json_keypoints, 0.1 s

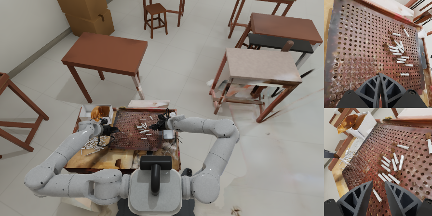R 437 52 153, 19 77 -60, 55 -59 -59, 21. L 403 279 163, 39 -50 -78, -4 -85 53, 3. Camera -129 -11 1255, 56 -1 -83, 1 -100 2
{"right": {"points": [414.4, -41.4, 225.1, 425.8, 63.6, 164.7, 448.5, 39.4, 140.7]}, "left": {"points": [357.1, 338.9, 256.3, 402.9, 269.0, 169.4, 403.9, 288.8, 157.1]}}

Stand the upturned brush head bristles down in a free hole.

{"right": {"points": [404.2, -47.4, 218.5, 416.4, 65.1, 173.6, 438.8, 44.3, 146.4]}, "left": {"points": [356.5, 333.6, 248.7, 402.3, 251.5, 173.4, 402.9, 266.5, 160.1]}}
